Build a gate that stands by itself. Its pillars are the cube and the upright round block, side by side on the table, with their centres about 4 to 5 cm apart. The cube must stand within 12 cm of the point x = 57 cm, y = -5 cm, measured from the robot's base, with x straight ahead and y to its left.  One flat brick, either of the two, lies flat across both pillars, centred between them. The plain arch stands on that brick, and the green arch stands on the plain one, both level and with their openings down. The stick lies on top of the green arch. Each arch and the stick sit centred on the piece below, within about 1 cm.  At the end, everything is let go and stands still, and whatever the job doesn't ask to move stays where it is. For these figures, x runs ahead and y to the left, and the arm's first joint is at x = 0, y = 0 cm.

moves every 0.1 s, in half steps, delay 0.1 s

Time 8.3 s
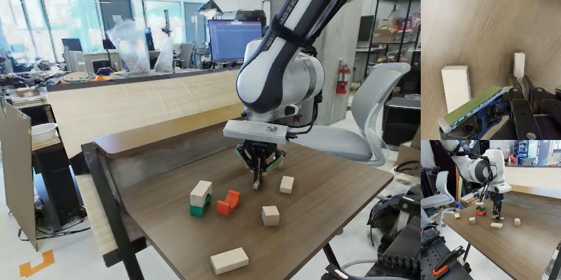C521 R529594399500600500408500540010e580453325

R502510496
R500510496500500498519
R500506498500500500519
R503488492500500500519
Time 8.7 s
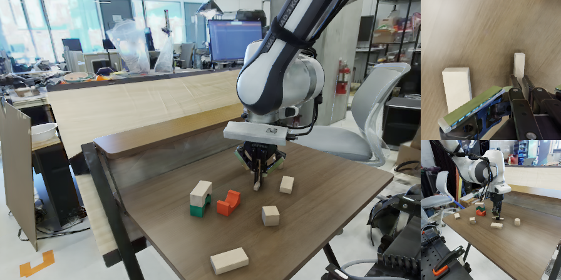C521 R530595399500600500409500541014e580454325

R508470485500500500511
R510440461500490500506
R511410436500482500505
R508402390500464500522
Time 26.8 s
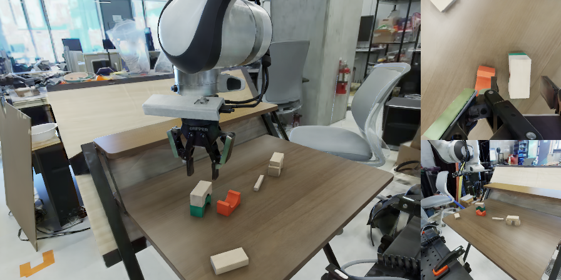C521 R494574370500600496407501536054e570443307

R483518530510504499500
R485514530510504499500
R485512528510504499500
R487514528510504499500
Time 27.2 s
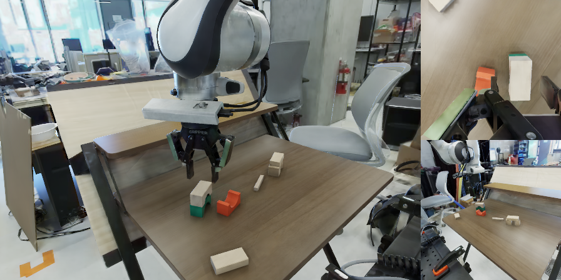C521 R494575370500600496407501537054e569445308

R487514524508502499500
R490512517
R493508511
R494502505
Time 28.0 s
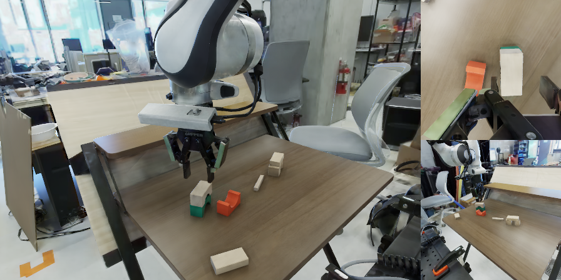C521 R491577374500600501407500538054e567448308

R504498498
R504498498
R504498496
R504498496
R504498496
R504514498498498500500
R504528498498494500500
R504546498498494500500
R502560500500492502500
R502556500500494502500
R502546500
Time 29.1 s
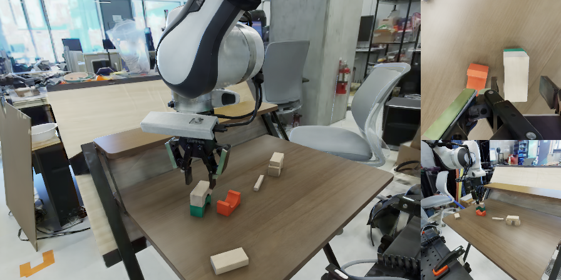C521 R492582373501600500407501537054e566449309

R500528500
R498514502
R498506502500494502490
R496504502500496502490
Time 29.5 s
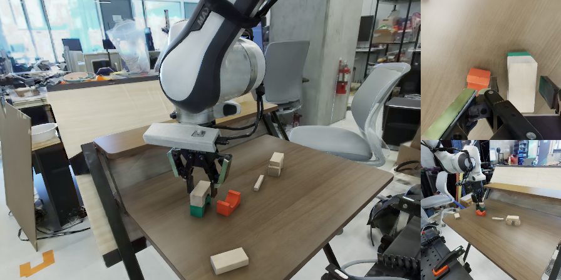C521 R493586373501600500407501537054e565452310

R498504502498496502484
R500506500498498502493
R500504500498498502460
R498504498498500502464
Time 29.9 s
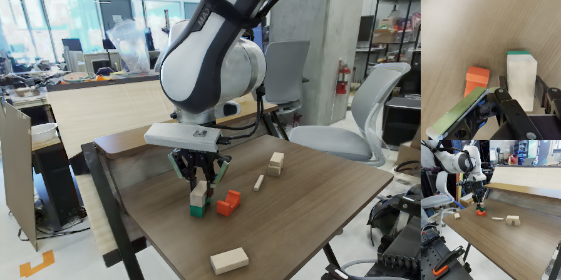C521 R493586373501600501406500535035e565452310

R505488491498500500466
R513474487498502500471
R539450506500502500471
R565426523500504500471
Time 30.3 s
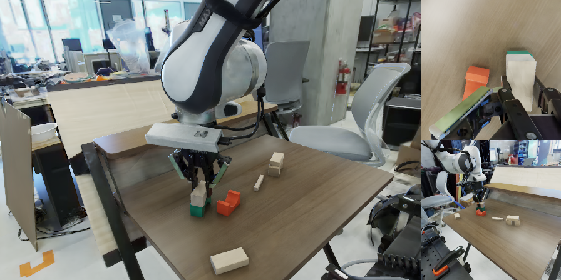C521 R493586374500600501406500535030e566451311

R595416558
R616418584498506498490
R631434596498506498490
R637448595496508496490
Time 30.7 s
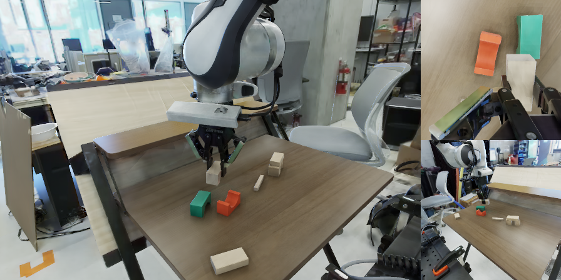C521 R504577385499600503407498536030e573446312

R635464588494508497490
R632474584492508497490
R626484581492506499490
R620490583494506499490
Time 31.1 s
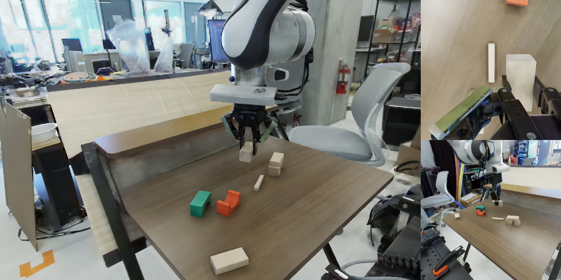C521 R525574402500600503408499539030e581444318

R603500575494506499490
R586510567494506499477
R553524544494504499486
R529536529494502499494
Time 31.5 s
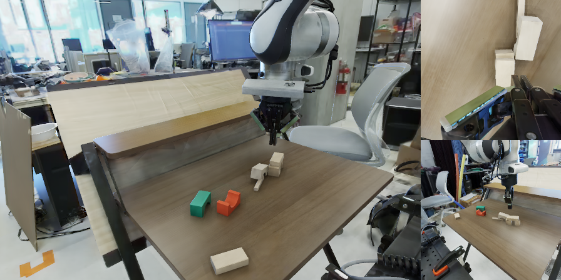C521 R543574415500600503409499542003e587445323

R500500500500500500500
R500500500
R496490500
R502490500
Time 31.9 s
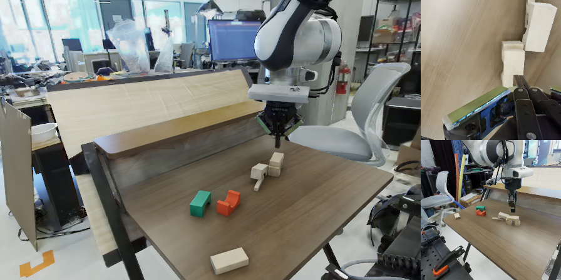C521 R545577417500600502409499542001e587447325

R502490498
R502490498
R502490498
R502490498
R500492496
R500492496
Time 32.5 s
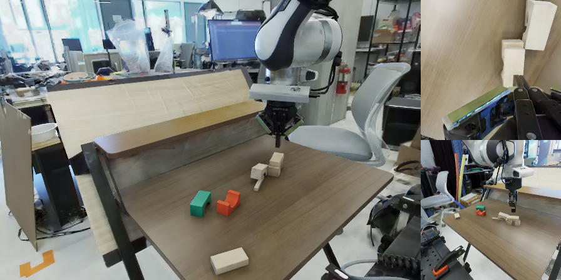C521 R546577417500600503409499542001e587447325

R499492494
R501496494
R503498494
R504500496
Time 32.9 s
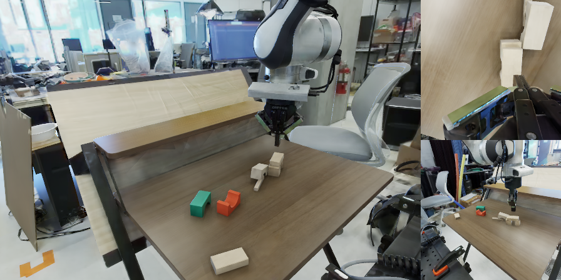C521 R545576417500600503409499542001e587447324

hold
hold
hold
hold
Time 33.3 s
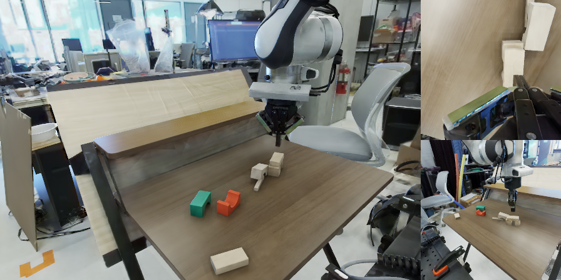C521 R546576417500600503409499542001e587446324

hold
R489500493494502501514
R480502486490504503514
R456510471479508508540
R435516455469510511540
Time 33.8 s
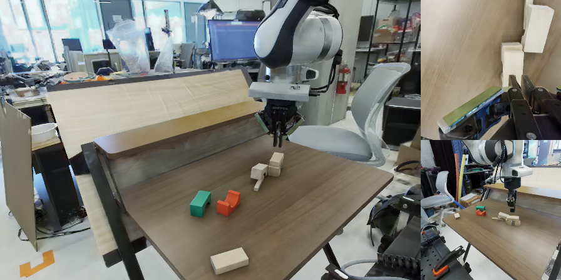C521 R545576415499600501410499543013e587446324

R427526456465510514539
R430536466465510514534
R448540484475508509525
R463540496483506506516
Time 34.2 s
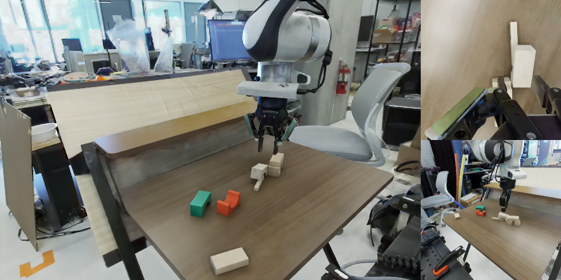C521 R535578407492599487412500547042e586448325

R476530505490504503507
R485520508492504501500
R489512509494502501500
R491508509494502501500
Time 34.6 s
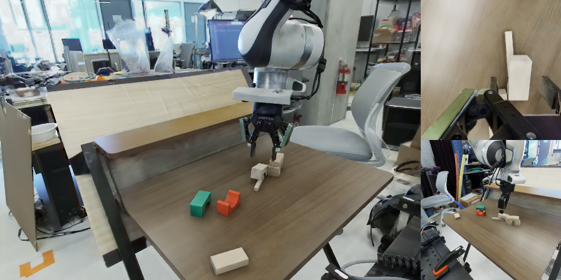C521 R533581406491598483412500548055e585452327

R493508507494502501500
R493510507494502501500
R493510509
R495508509
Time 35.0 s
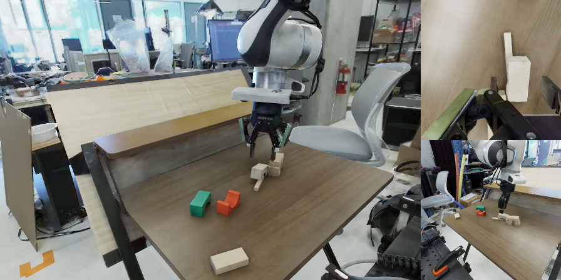C521 R532581406491598482412500548055e585453328

R497504506
hold
hold
R500496498
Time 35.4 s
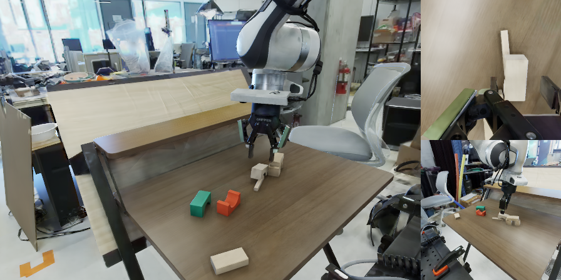C521 R532583407490598481413501549055e585455329

R502496498
R504498498
R504498498
R504498498
R504498498
R504498498
R504498498
R502514496
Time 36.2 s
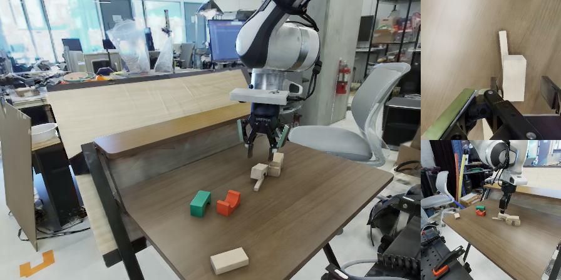C521 R531582407490598481413501549055e585455329

R498530496
R495546492
R493560491
R491556495
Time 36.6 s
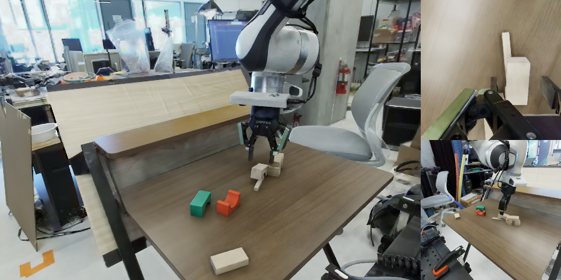C521 R532585405491597479413502549055e585456329

R492546499
R491530507506502501500
R491518511506502503500
R491512511506502503500
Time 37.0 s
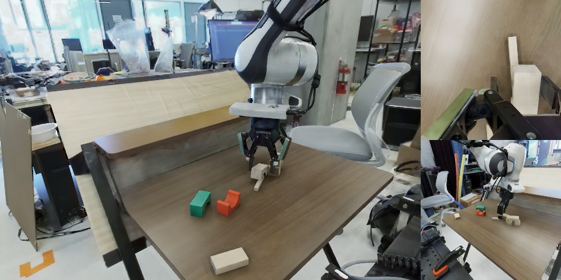C521 R532590403492597478412503548055e584459330

R493510511506502503500
R493510511504502504491
R493510511504502504491
R493510507504502504485
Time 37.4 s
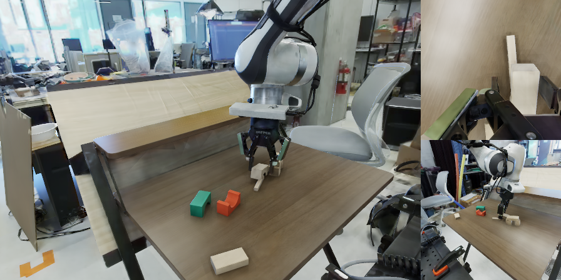C521 R531591404491597479413503549049e584459330

R494508505502502502492
R496506500500502502460
R498502498500500502463
R497484492502500500465
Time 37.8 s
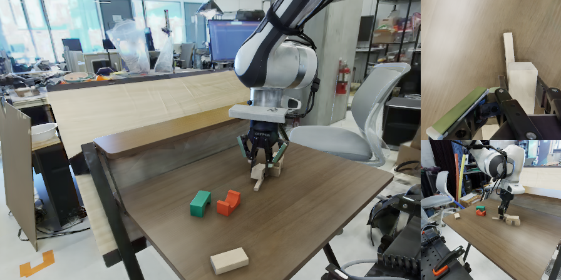C521 R531592405491598481413501549033e583460330

R496468482504498500471
R495436476517492492471
R497406472528488485471
R521396486530486481490
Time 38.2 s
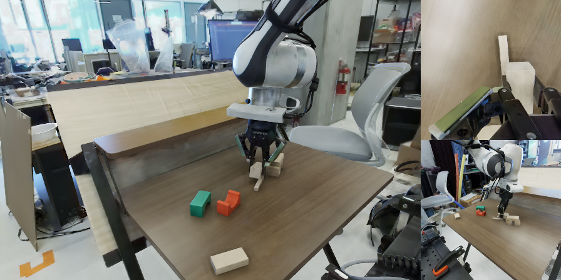C521 R529590405491599486412499548030e583457329

R542398497526488481490
R580426527517492486490
R609452556509496491490
R610484562505498493490
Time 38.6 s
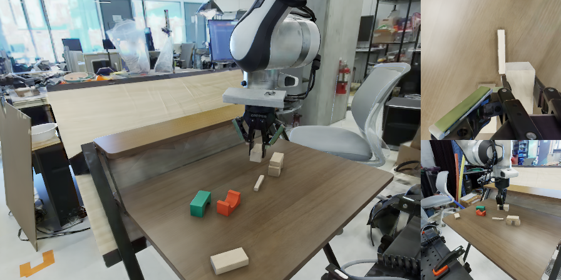C521 R531577407498600498410499544030e582448322

R595504556501496494490
R558516534502494496490
R526526519502492496490
R505524511502492496490
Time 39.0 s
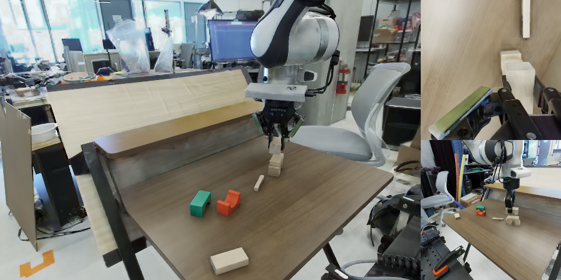C521 R544577414499600499411500546030e586447324

R499520508502492496490
R499510510502492498490
R501502512502492498490
R501498512502492498490
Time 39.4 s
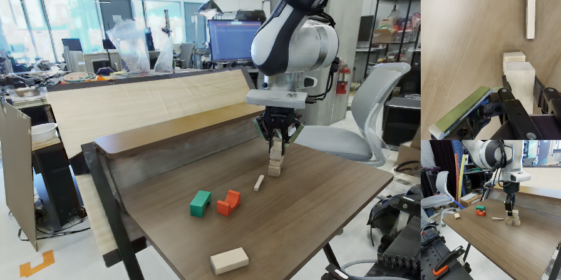C521 R544581414500600499411500545030e585449325

R501496512500492498490
R501496512500492498490
R503498510500494498490
R503498508500494498490
R507500505
